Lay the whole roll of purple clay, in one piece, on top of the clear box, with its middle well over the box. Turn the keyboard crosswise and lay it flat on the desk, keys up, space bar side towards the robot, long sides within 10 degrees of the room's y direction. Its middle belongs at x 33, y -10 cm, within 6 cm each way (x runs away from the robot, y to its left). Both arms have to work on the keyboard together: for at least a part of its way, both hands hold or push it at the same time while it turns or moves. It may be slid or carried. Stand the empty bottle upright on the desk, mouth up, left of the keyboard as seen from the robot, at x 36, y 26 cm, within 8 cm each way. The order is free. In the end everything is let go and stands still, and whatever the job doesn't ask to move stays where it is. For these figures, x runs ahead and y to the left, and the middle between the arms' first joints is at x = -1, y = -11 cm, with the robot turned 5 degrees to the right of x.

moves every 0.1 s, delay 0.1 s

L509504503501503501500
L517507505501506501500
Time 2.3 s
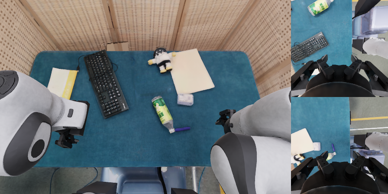C569 R561643265501600498493498400085e552556148 L437644273502600497493498400085e427556158

L530513509502511502500
L540519511502515503500
L542521511502515503500
L544524511501516503500
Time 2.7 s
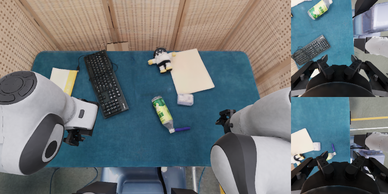C569 R561643265501600498493498400085e552556148 L444646276499600500484500401085e427555160

L544525511502516503500
L546525512502517503500
L534520509501513502500
L535519509501513502500
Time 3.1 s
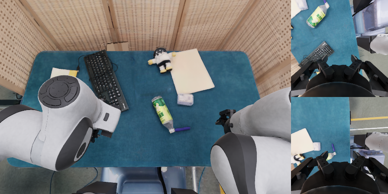C569 R561643265501600498493498400085e552556148 L457651279496600504469502405085e427553167

L536519512501514503500
L542519514502516503500
L533516512501513503500
L534518513501513504500
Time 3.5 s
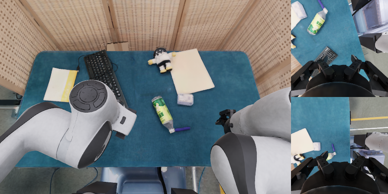C569 R561643265501600498493498400085e552556148 L467656281495600506458504409085e429551173

L535518514501514504500
L541520516502517505500
L533517513501513504500
L536519513501514504500
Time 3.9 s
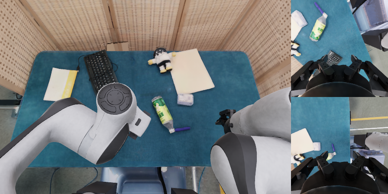C569 R561643265501600498493498400085e552556148 L477660284493599509447504416085e432549181

L537520514501514504500
L542521516502516504500
L534518513501513503500
L537519513501513503500
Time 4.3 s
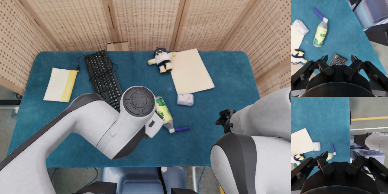C569 R561643265501600498493498400085e552556148 L487664287491599513435504424085e436549189

L538520514502513503500
L544521516502515504500
L536518512501511503500
L538520512501511503500
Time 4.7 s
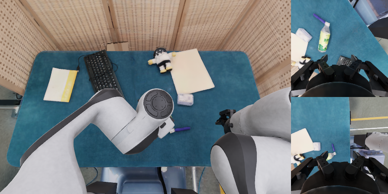C569 R561643265501600498493498400085e552556148 L497668290490598516425503434085e440549198

L540522513502512503500
L544525515503514503500
L536521511502510502500
L537526511501510502500
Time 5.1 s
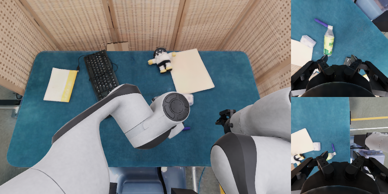C569 R561643265501600498493498400085e552556148 L507672293489597520417502444085e444551207

L537529512501510502500
L538531513502511503500
L533527510501509502500
L527529508501506501500
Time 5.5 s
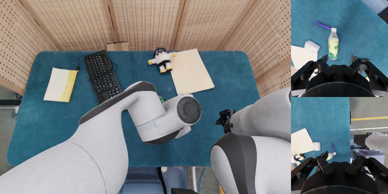C569 R561643265501600498493498400085e552556148 L515678296489597523411501454085e448554216

L521528507500504500500
L516527506501503500500
L513525506
L511522505501502500500
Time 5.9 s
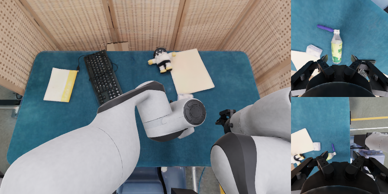C569 R561643265501600498493498400085e552556148 L521685297489596524409500459085e451557223

L509518505
L508516505
L508515504
L508515504501501500500
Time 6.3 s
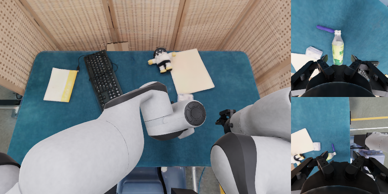C569 R561643265501600498493498400085e552556148 L522689297489596524408500460085e453559226

L508515504
L506512503
L505510503
L504507503
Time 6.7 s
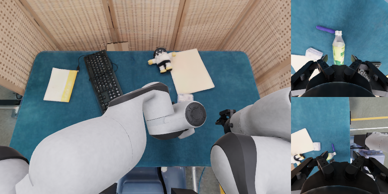C569 R561643265501600498493498400085e552556148 L523691297489596524408500461085e454560228

L504506503
L503506503
L503506503
L503506502
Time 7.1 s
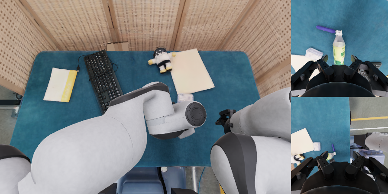C569 R561643265501600498493498400085e552556148 L524692298489596525408500461085e454560229

L502504501
L502502501
hold
hold
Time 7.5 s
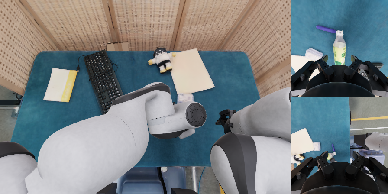C569 R561643265501600498493498400085e552556148 L524693298490596525408500461085e455561230

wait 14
L498503500
L498508500
L497518502
L497529502
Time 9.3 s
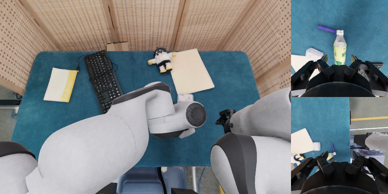C569 R561643265501600498493498400085e552556148 L524693299489596525408500461085e456562230

L499528501
L500531501
L501529502
L502526504
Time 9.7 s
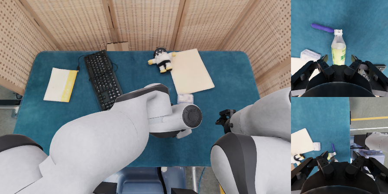C569 R561643265501600498493498400085e552556148 L522700299489596525408500461085e457564233

L503524504
L505519505
L506517505
L506515505
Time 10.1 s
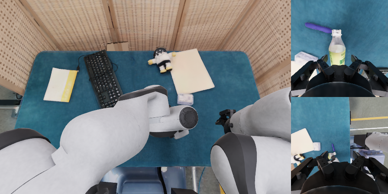C569 R561643265501600498493498400085e552556148 L521705299489596525408499461085e458566236

L506515506
L505515505
L505515505
L505513505
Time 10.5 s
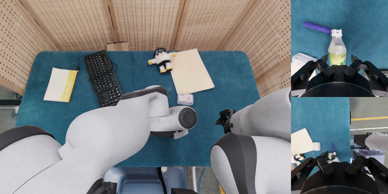C569 R561643265501600498493498400085e552556148 L521708299489596525408499461085e459568237

L506510505500499499460
L506507504500499499460
L506506504500499499460
L505505504500499499460
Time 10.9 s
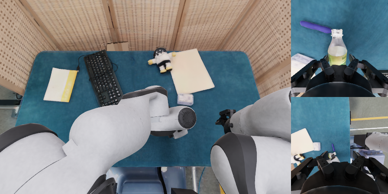C569 R561643265501600498493498400085e552556148 L522710300489596525408499461067e460569238

L505505503500499500460
L504506503500499500460
L503506502500500500460
L502506501500500500460
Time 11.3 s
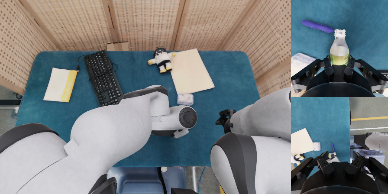C569 R561643265501600498493498400085e552556148 L523710301489596525408500460056e461569239

L501506500
L500506499
L500506499
L500506499
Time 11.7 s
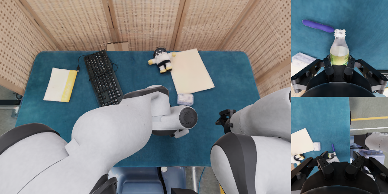C569 R561643265501600498493498400085e552556148 L523710301489596526408500461056e461569239

L500506499
L500506499
L500506499
L500506499
L500506499
L500506499
L500506499
L500506499
L500497499498499499490
L500488499496498497490
L497467498492497494490
L493447496489496491490
L478432494486495487490
L461425490485494486490
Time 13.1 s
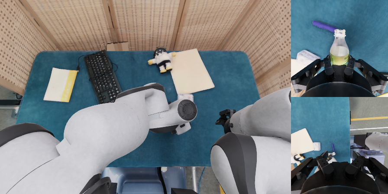C569 R561643265501600498493498400085e552556148 L525704302495598518411504455056e457567238

L458443486489497491490
L445453479488497492490
L440461471486497490490
L438468468485497489490
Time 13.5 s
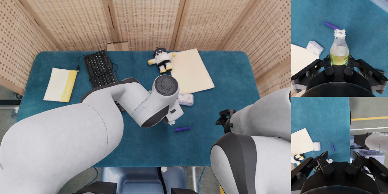C569 R561643265501600498493498400085e552556148 L517687304509599506416511448056e446559229

L435471471487497490490
L437475472488498491490
L456482474492500494490
L459485474492500493490
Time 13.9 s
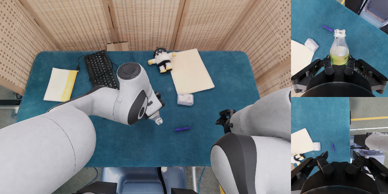C569 R561643265501600498493498400085e552556148 L500680301521597494421514441056e440553220

L459486474491499492490
L452486473489498491490
L459488478492499493490
L458488478492499492490
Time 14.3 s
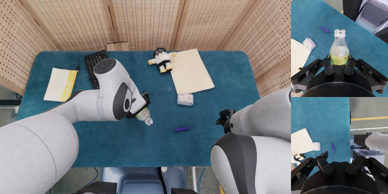C569 R561643265501600498493498400085e552556148 L490678298529595486424514437056e438552215

L459488476492499491490
L456488474490498489490
L465489477493499491490
L464489478493498490490
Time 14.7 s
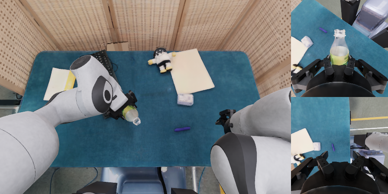C569 R561643265501600498493498400085e552556148 L477676296536591479427513432056e436551213

L464489477492498489490
L460489476491498488490
L469490479493499490490
L469489480494498489490
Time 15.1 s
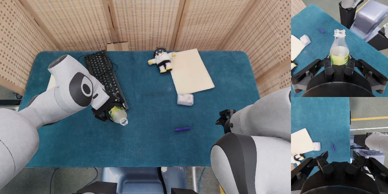C569 R561643265501600498493498400085e552556148 L465675293543586474431512428056e433551213

L470488481493498488490
L465488481491497486490
L474489485494498488490
L472489487493498488490
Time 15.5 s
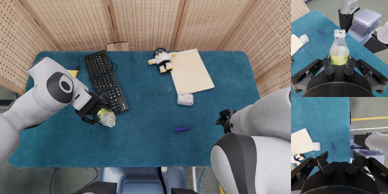C569 R561643265501600498493498400085e552556148 L453674289550581469436511424056e430551213

L471489488493499487490
L466489487491499486490
L472490490493500488490
L469491490493499488490
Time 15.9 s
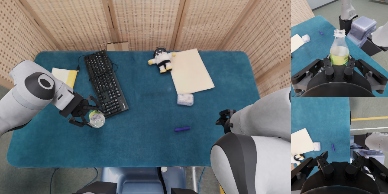C569 R561643265501600498493498400085e552556148 L443673287559574466441511420056e425552216

L468490490493499487490
L463488488492499486490
L472489491494500488490
L469490491494500488490
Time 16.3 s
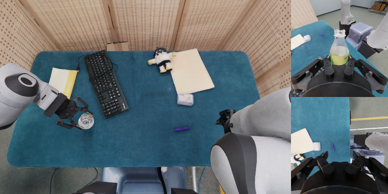C569 R561643265501600498493498400085e552556148 L432672285566566463445508417056e420554221

L468490491493499487490
L463488490492499485490
L472489493495500487490
L469491493495499487490
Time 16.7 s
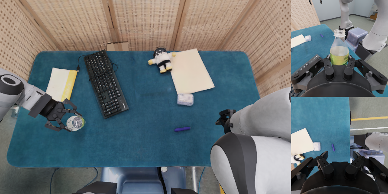C569 R561643265501600498493498400085e552556148 L421672282572557461450505414056e413557225

L467492493494499486490
L462491492493498485490
L471491494495499487490
L469495495495499486490
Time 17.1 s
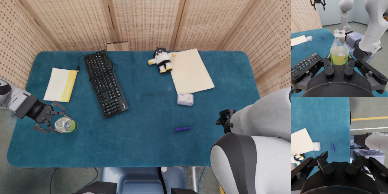C569 R561643265501600498493498400085e552556148 L410672280578548460454501411056e406562231

L468498495495499486490
L463500494495499485490
L471499496497499487490
L478506498499499488490
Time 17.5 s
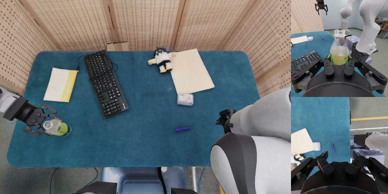C569 R561643265501600498493498400085e552556148 L399675278583539460457497410056e398569236

L487510500500500490490
L492511500501501491490
L495509500502502491490
L495505500502502491490
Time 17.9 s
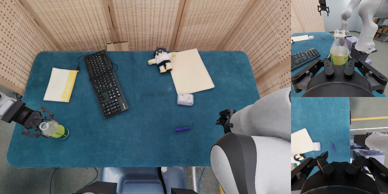C569 R561643265501600498493498400085e552556148 L394681277585534460459495409056e392576240

L495501500503501492490
L496496500503501493490
L498494500504501493490
L500493500504501493490
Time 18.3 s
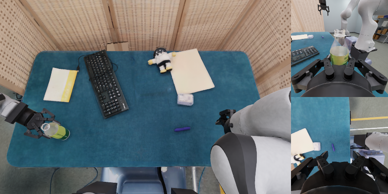C569 R561643265501600498493498400085e552556148 L392686277586532460459494409056e389580243

L501494501505501493490
L502495501505501494490
L502497501505501494490
L502497501505501494490
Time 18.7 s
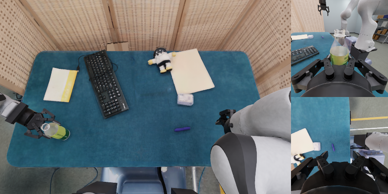C569 R561643265501600498493498400085e552556148 L392687277586531459459494409056e389581243

L502497501505501494490
L502497500505501494490
L503497500505501495490
L503497500505501495490
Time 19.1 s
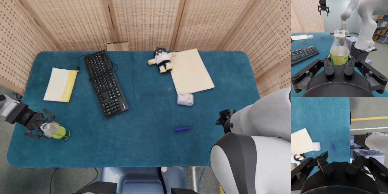C569 R561643265501600498493498400085e552556148 L392687277586530459459494409056e388582243

L503497500505501495490
L503497500505501495490
L503496500505501495490
L503496500505501495530
L503496500505501495530
L503497500505501495530
L503496501505501495521
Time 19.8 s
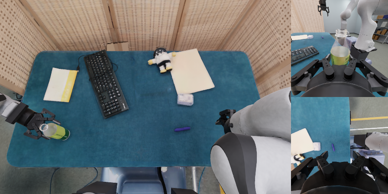C569 R561643265501600498493498400085e552556148 L392688277586530459459495409068e388582244

L502494502504500496512
L501492503503500497500
L501492503502499498500
L502492502
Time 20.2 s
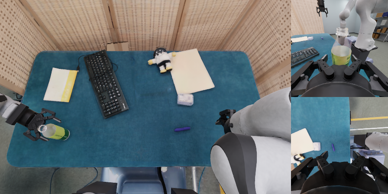C569 R561643265501600498493498400085e552556148 L392688277586529459458499409085e388582244

L502494501
L503495500
L502496500
L502497501
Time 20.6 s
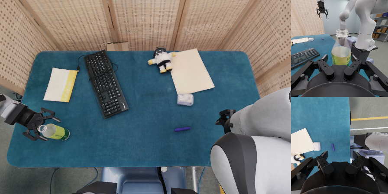C569 R561643265501600498493498400085e552556148 L392687277587528459458500409085e387582243

L502498500
R498507503 L497495502499499501500
R496514505500498500500 L492492504499498503500
R491528511500496500489 L482484508499497505500
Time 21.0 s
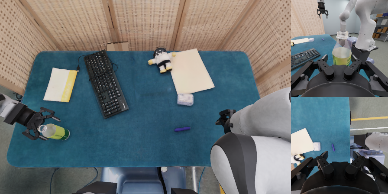C569 R561643265501600498493498400085e552556149 L392686278587529460458501409085e387582243

R487540515500495500489 L473478513499495507500
R486544516500494500492 L470476514499495508500
R485547517500494501492 L471476517498494511500
R485548518500494501492 L475478520498493513500
